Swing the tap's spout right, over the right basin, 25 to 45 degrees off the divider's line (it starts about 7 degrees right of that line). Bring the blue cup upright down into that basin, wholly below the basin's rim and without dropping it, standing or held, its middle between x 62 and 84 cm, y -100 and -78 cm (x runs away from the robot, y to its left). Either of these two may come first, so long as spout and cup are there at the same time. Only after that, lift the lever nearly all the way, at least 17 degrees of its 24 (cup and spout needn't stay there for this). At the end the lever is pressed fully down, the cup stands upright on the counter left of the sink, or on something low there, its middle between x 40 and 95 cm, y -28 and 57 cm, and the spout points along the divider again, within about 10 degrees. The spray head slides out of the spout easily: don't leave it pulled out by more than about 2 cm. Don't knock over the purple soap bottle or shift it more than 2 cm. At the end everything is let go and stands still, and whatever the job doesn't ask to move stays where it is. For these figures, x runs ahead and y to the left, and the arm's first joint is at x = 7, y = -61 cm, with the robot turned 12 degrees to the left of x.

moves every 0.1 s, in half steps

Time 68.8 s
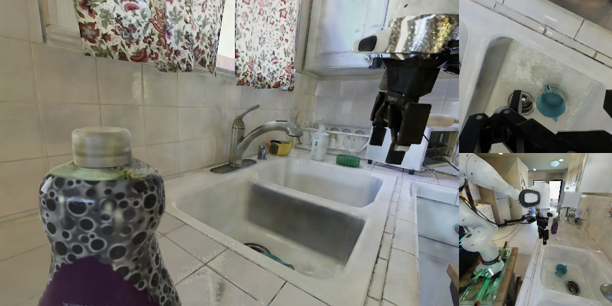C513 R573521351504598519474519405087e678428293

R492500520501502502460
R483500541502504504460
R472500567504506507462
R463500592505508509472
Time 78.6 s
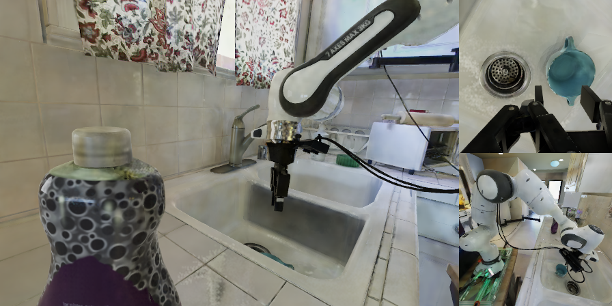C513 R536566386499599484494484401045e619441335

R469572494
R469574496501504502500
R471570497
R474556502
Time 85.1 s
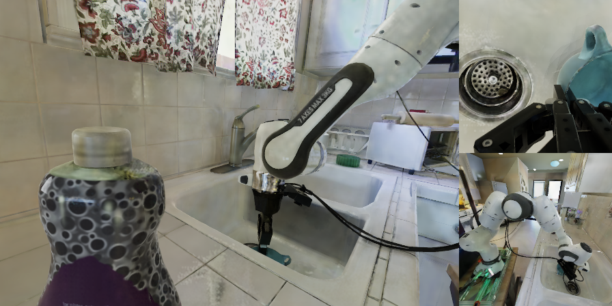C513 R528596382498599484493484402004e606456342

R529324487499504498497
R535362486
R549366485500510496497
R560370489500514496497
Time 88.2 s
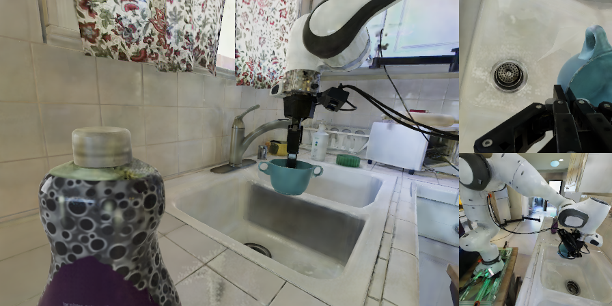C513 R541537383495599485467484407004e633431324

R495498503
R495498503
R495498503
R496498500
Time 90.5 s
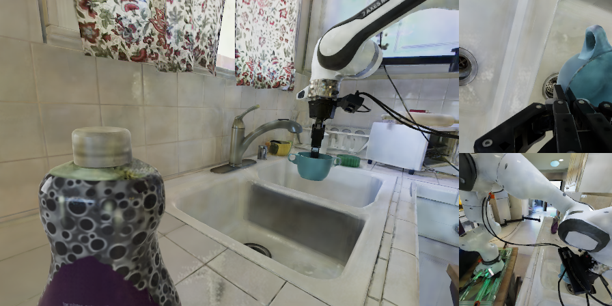C513 R568537414494599486462485409004e637431331

R561498563496496502497
R550498551
R551500554
R555500557496496502497
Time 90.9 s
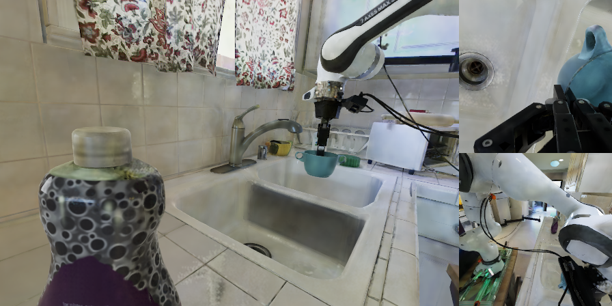C513 R575537422495599486462485409004e637433334

R561500565
R550500551
R550502555496498502497
R551506557
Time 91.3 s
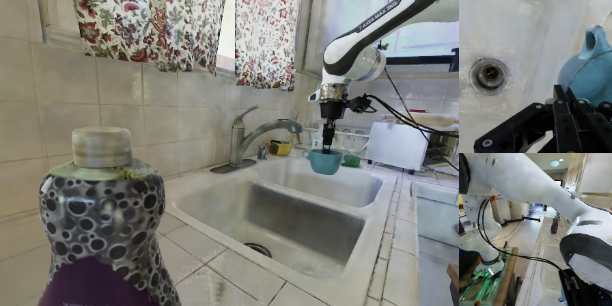C513 R584538431495599486461486409004e637434337

R555508566497498504497
R544508554
R540522554496500505497
R534538555496500505497
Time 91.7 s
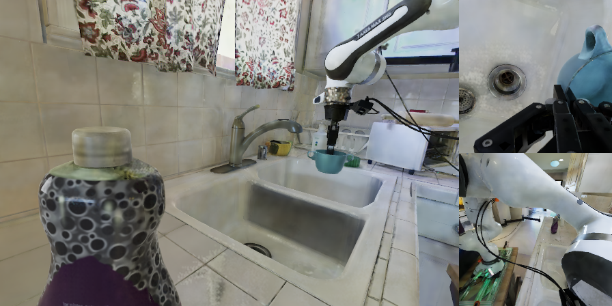C513 R591540439496599487459486410004e637437342

R531550558496502505497
R520568555495502507497
R508580553498504508497
R498588551498506510497
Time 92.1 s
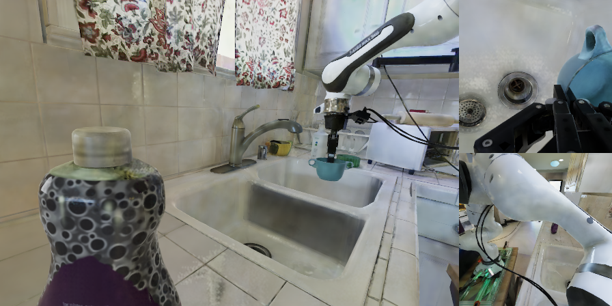C513 R596549446497599485456485411004e635442349

R492568540500504509497
R487570536500504509497
R485572535502504508497
R483580536503504510497
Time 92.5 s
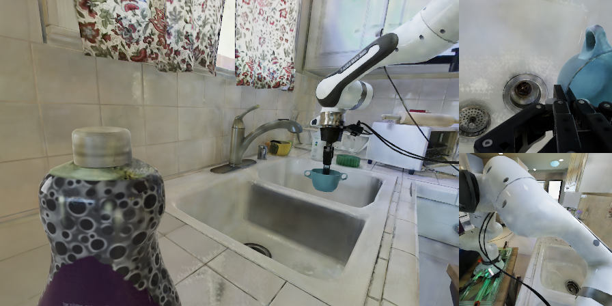C513 R595561450496599485454485413004e632447355

R487564532503504510497
R486570530502504508497
R486568530502502508497
R485568528501502511497
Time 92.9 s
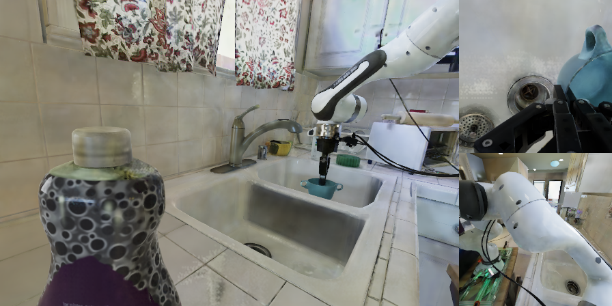C513 R594571452497599485452485413004e629453359

R485564526501502511497
R488546524501502511497
R489536522503502510497
R488528520503500510497
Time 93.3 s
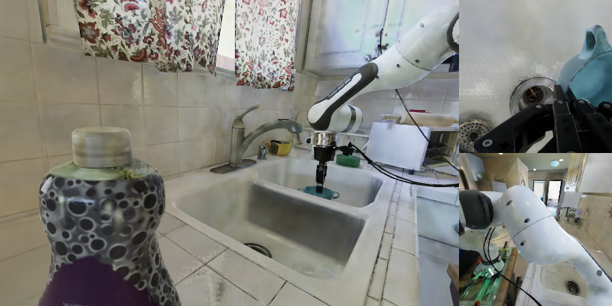C513 R593579454496599485451485414004e627458363

R489524517503500510497
R488522515501500511497
R490522515501500511497
R492520515501500511497
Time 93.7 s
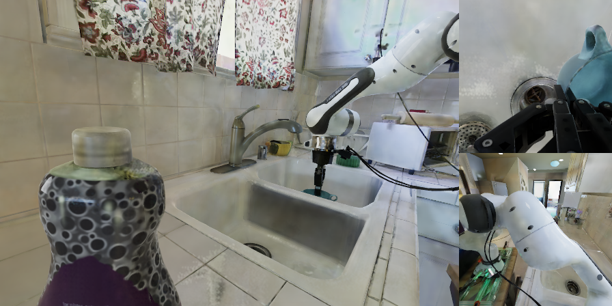C513 R593582455496599485451485414004e627460364

R492520515503500510497
R492520515503500510497
R493514513503500510497
R492508511501500511497
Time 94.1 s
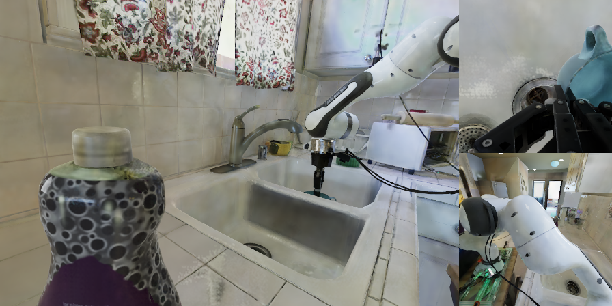C513 R592585456496599485451485414004e626462365

R494502510501500511497
R494500510501498511497
R493500508502498508497
R495500507502498508497
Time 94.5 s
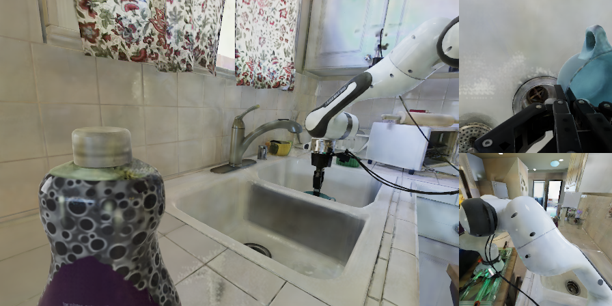C513 R592585456495599485451484414004e627462366

R497500506502500508497
R497502504
hold
hold
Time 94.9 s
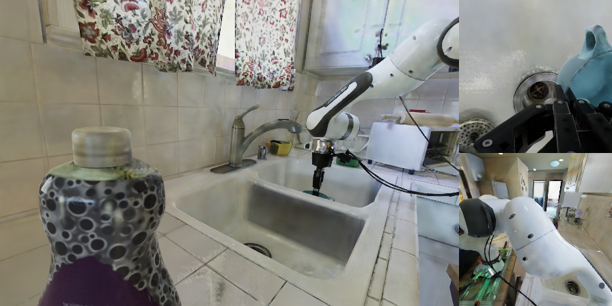C513 R592585457492599486452484414004e627462366

hold
R498500496
R500500496
R503500496
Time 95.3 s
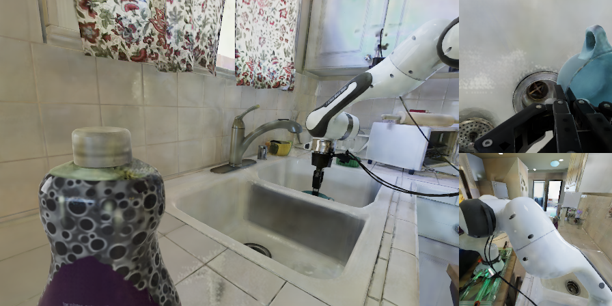C513 R591585457491599486452483414004e627462366

R503498496
R503498496
hold
hold
hold
hold
R502496499
R502496499
R502496499
R502496499
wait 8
R502478495
R504456491
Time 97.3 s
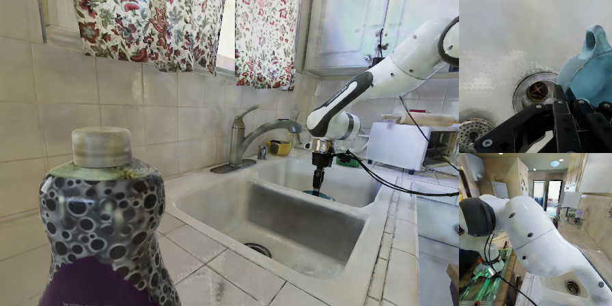C513 R592585457492599486452484414004e627462366

R510414481
R516378471
R522350461
R528336454
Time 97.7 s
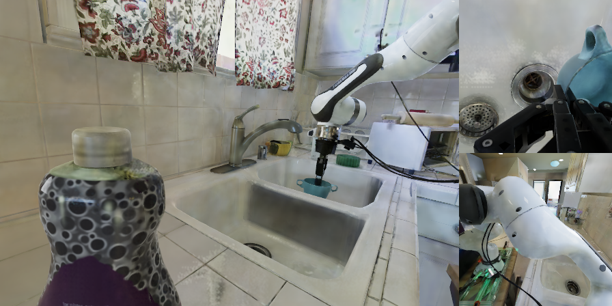C513 R592569456490599487452484414004e630453360

R526336443495498496497
R523342436497498495497
R503362417496494493497
R485380399496492493497
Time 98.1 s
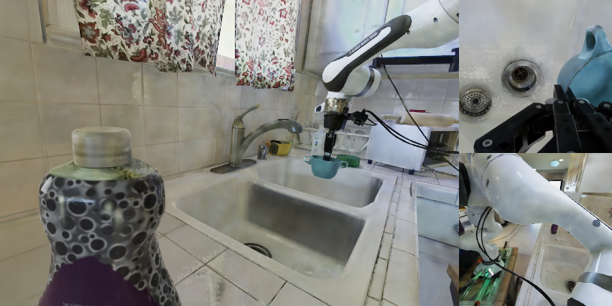C513 R593545448489599487454483413004e636441349

R471418393496492493497
R463448395498492492497
R462470402498490492497
R476486429499492494497
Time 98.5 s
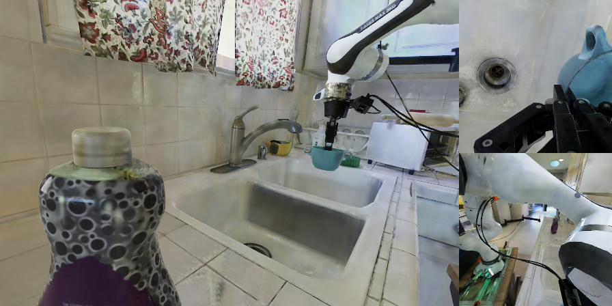C513 R586536435490598485457483411004e638435339

R474492434499494494497
R469496437502494495497
R460496433502492495497
R466496448504494495497
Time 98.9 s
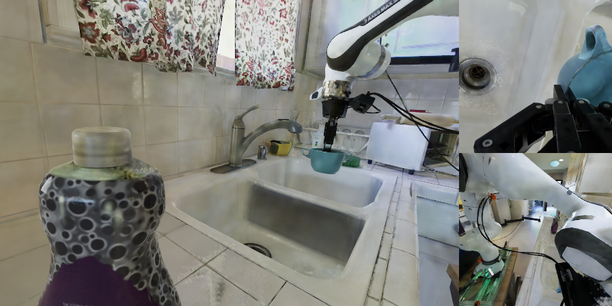C513 R580536422491598482461480410004e639432334

R459494449506492494497
R457494448506492494497
R449494443506492494497
R459496456507494496497
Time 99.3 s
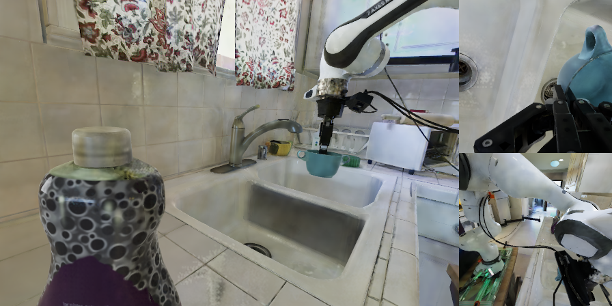C513 R572536413492598482465481408004e639431330

R454496456507494496497
R452496456505494497497
R442496451505492497497
R454496464505494497497
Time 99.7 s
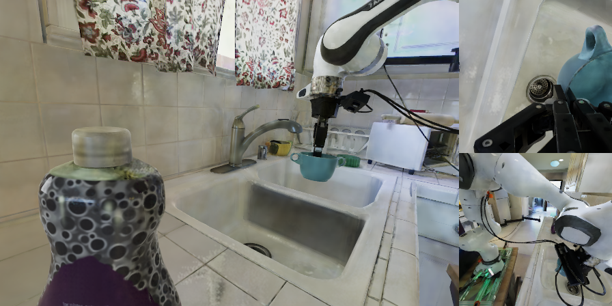C513 R565536405493598482468481407004e639430327

R447496465507494496497
R442496463507494496497
R435496458507492496497
R445496468505494497497
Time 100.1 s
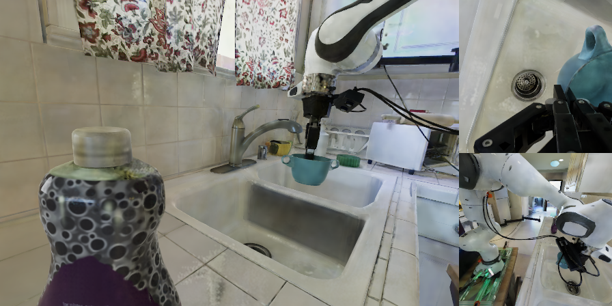C513 R557536397494598482471481406004e638430326

R441496470505494497497
R436498473505494497497
R425498470505492497497
R433500481505494497497
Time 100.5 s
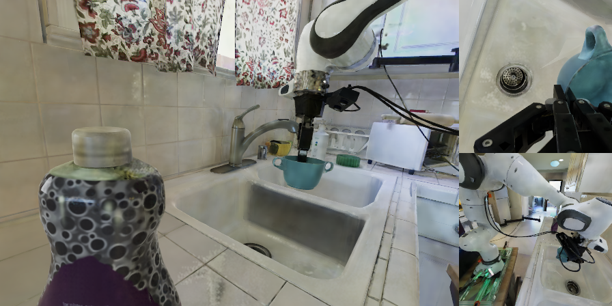C513 R548535387494598482476481405004e636430324

R426500480505494497497
R420502481505492497497
R411504477505492497497
R423504487504494495497
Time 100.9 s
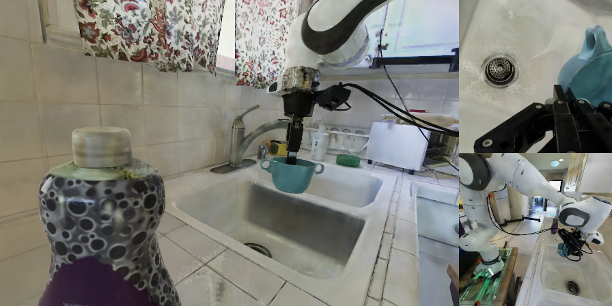C513 R540535381495598482479481404004e633431324

R420504486504494495497
R416504483504492495497
R411504477504492495497
R424502484504494495497
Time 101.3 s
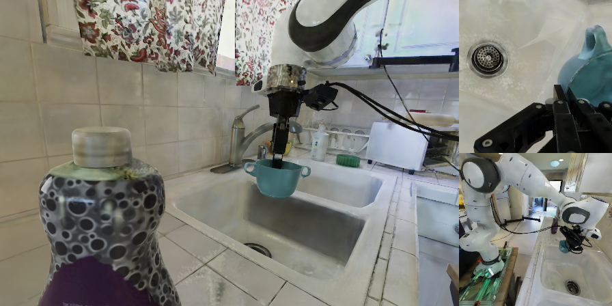C513 R528536374495598482483482403004e628433325

R422502480504494495497
R420502477504492495497
R413502472503492496497
R426502480502494495497
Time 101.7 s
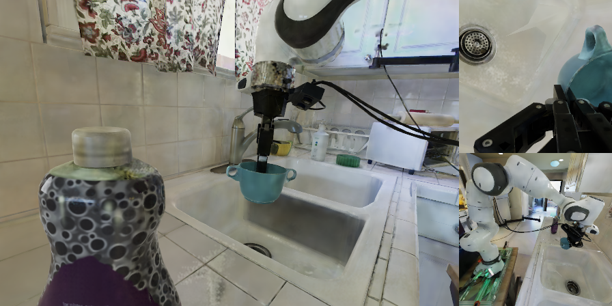C513 R518536367495598483487483402004e623435325

R423504478502494495497
R422504476502492495497
R414502471502492495497
R427502478501494493497
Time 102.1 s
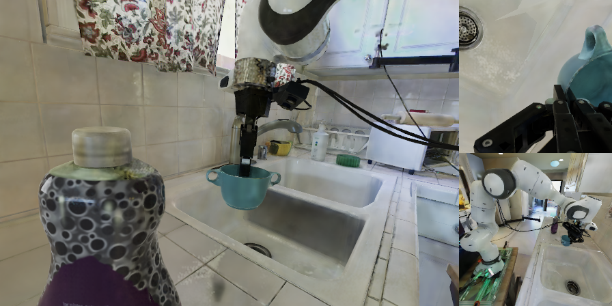C513 R510536362495598483491483402004e618438325

R424502477502494492497
R421502474503494494497
R412502470502492495497
R425504479502494495497
